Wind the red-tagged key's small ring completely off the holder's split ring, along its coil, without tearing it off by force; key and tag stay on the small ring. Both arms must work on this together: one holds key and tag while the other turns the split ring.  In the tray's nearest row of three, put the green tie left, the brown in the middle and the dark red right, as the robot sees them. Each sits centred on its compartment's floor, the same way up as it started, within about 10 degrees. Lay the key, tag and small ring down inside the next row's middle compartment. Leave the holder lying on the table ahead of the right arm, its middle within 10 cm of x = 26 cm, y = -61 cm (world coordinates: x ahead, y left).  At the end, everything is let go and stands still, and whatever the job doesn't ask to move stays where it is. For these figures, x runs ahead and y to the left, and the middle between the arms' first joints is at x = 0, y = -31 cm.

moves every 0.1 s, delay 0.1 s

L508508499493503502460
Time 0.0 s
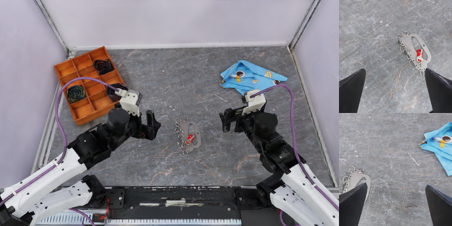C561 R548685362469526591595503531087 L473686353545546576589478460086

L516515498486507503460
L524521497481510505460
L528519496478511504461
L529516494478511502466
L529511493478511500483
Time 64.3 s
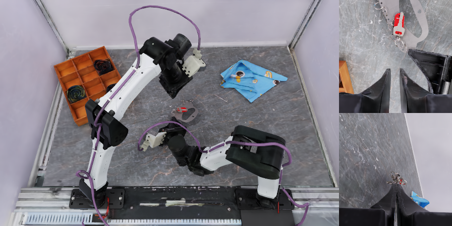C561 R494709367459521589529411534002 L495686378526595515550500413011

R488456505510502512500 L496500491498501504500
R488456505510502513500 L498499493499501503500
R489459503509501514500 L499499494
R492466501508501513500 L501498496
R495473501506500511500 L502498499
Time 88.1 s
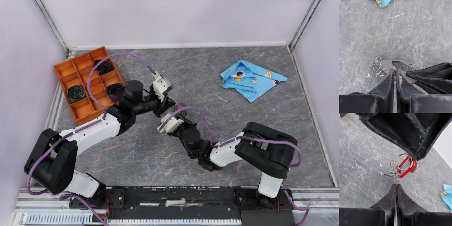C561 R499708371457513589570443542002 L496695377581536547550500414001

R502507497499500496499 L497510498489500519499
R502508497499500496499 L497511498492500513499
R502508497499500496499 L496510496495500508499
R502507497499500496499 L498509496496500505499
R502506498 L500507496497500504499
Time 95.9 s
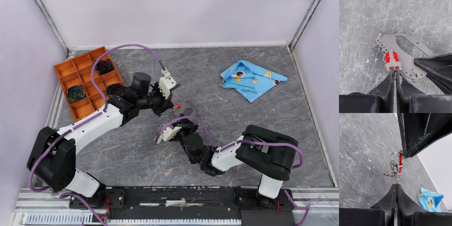C561 R501705368457510590554423535002 L495697376574552542550500413001

R508507502499503496499 L501497499
R508507501499503496499 L501498500
R507506501499503497499 L500498500
R506506501498503497499 L500498500
R506505501498503498499 L500498501
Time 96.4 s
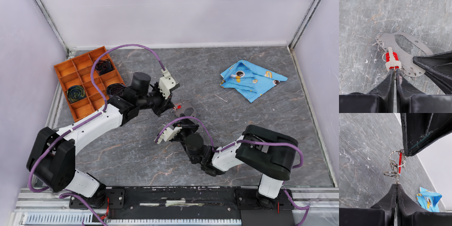C561 R502705368457510590553422534002 L495696375575552541549499413001

R505505501499502498499 L500498501
R504503501 L500498502
R504502500 L500498502
R504502500 L500498502
R504502500 L500498502
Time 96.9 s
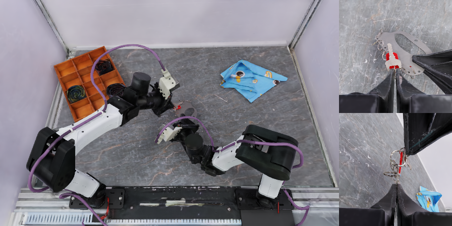C561 R503706368458512590552422534002 L495697375575552541549499413001

R504502501 L499498501504499495499
R504502502 L499498500506499489499
R504502503500502498499 L498497500509499484499
R502500504 L500494502510499481499
R502499505501501499499 L501493504508499485499
R503499505 L501492504505500490499
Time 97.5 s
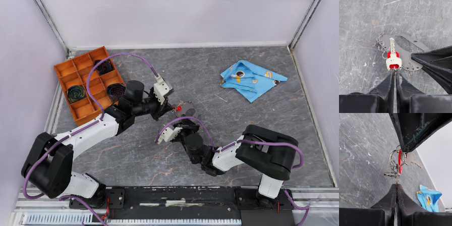C561 R503707368459513590551421535002 L494698373580540545549500413001

R503499506 L500491504503500494499
R503500505502501499499 L498492503502500496499
R503501505 L497493503501499497499
R503503505 L497494502501499497499
R503505504 L497495502
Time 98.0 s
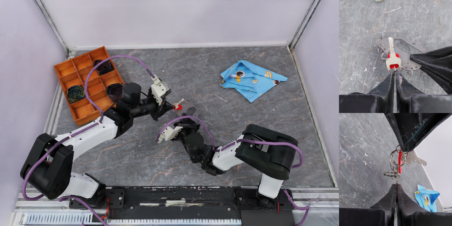C561 R504706369459511591551421533002 L494696373582535545548500412001

R503505503 L497497502
R503506503 L498497502
R504506503 L498497502
R504506503 L498497502
R504506503 L498497502
R504506503 L498497503
R504506503 L498497502
R504506503 L498497502
R504506503 L498498502
R501505501498501500499 L500499503499499499499
R498503499497501502499 L502500504498499501499
R496501497496501503499 L503501505497499503499
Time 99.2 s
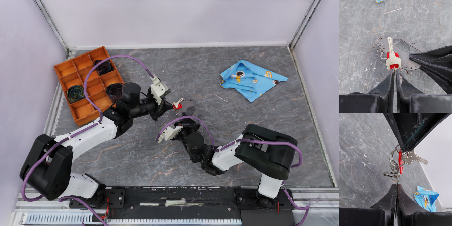C561 R504706370459511591552421533002 L494696373582535546548500413001

R493500495495501505499 L505502506496499504499
R491497494495501507499 L507502508496499506499
R490495494495501507499 L508503508497499506499
R491494495496501506499 L508503507498499505499
R491494496497500505499 L508503507496500510499
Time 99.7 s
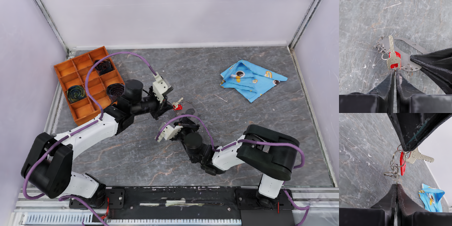C561 R503707369460514591555424536002 L494696374580540544549498413001

R491493496499500505499 L508503507493500516499
R491492497500500505499 L509503507490500521499
R490493496500499504499 L506505505489500523499
R488493496499497504499 L503508504488500524499
R488494495499497503499 L501510502488500525499
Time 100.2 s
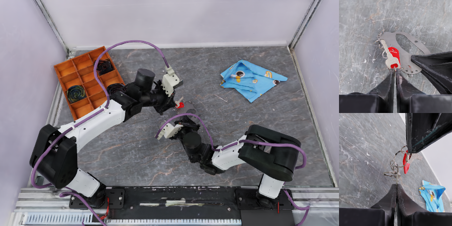C561 R504706369463514592558426534002 L497695376571558539549498413002

R490496496499496502499 L502511501488500526499
R491497496500497501499 L501512500487501526499
R492498497500497501499 L500511499491501520499
R493498498500497501499 L498510498494501513499
R494498498500497501499 L498508497498501507499
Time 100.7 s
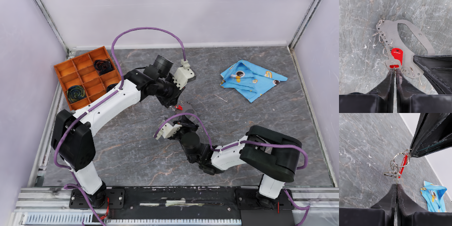C561 R502705368462514592558427535002 L497696376553579529550498413002

R495497500501497502499 L502505499500501504499
R497496501 L505503501500501503499
R498496501 L506503502
R499496502 L506503502
R499496502 L505504502
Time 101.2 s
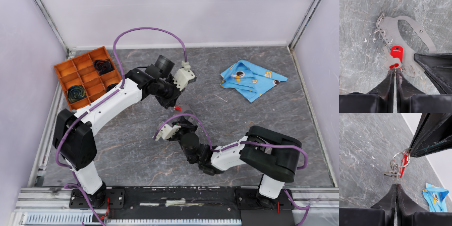C561 R501706368460515590557427537002 L496697376550582528550500414002

R500498501 L504504500
R500498501 L504502499
R500498502 L503501499
R501498501 L503501499
R501499501 L503501499
